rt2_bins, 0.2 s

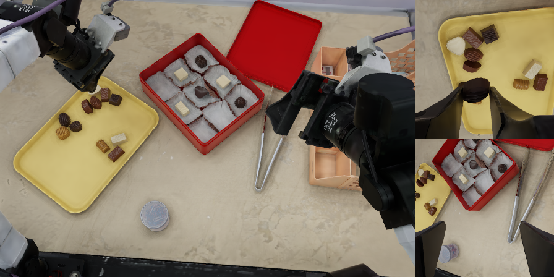R 282 -177 263, 76 34 -56, 8 -90 -43, 87. L 397 243 126, 30 -14 -94, -61 -78 -8, 32. Camera -3 -43 808, 38 2 -92, 7 -100 1

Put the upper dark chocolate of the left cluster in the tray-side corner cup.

0 128 128 128 128 128 128 0 138 109 128 132 125 125 247
